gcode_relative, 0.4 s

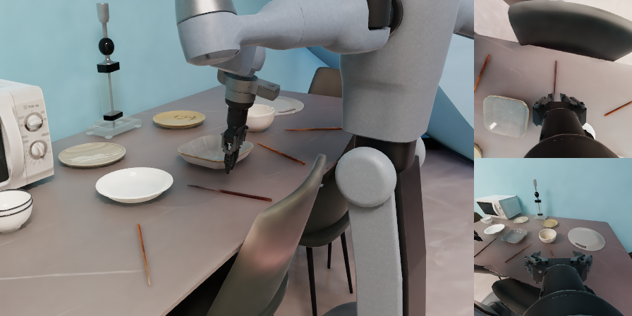R 297 -449 266, 75 31 -59, 38 -93 -1, 103. L 312 230 77, 16 1 -99, -28 96 -4, 26. Camera -386 1129 541, 56 -75 -36, -80 -60 0

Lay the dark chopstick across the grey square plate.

T2 G91 G1 X0.2 Y-6.2 Z-5.1 A1.4 B-0.3 C-2.1 S24.5
